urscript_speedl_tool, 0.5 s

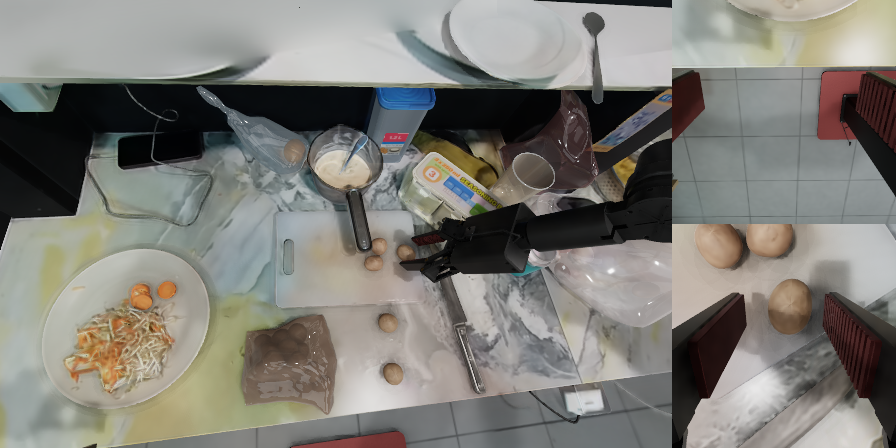R 212 571 207, -37 91 19, 48 1 88, 50. L -278 475 -93, -1 100 -1, 100 1 8, 86. Camera 618, 10 91 41, 99 -11 0

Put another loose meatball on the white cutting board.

speedl(in_tool([0.001, -0.023, -0.010, 0.00, 0.00, 0.00]), a=5) # right
rq_move(102) # right
speedl(in_tool([0.000, 0.000, 0.000, 0.00, 0.00, 0.00]), a=5) # left
rq_move(0) # left
